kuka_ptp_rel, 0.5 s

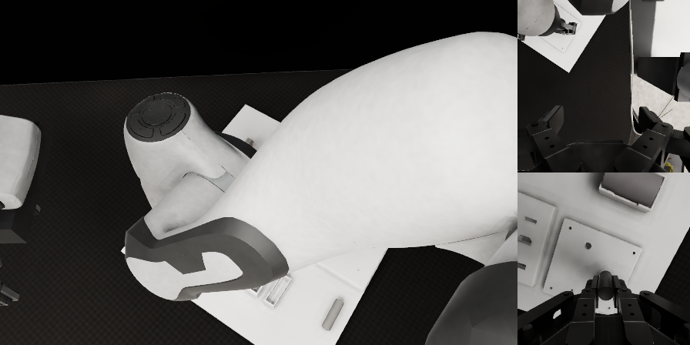R joints 18 29 20 -121 -19 148 109, 452 106 54, 1 0 -100, -97 22 -1, 15. L joints 0 -42 0 -153 -1 111 45, 327 246 322, 0 -1 -100, -100 0 0, 85. Camera 156 5 771, 50 -1 -87, -2 -100 0

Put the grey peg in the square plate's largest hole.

R: PTP_REL {A1 -0.06, A2 -0.08, A3 0.03, A4 -0.23, A5 -0.01, A6 0.09, A7 0.01}
R: GRIP(0.0)
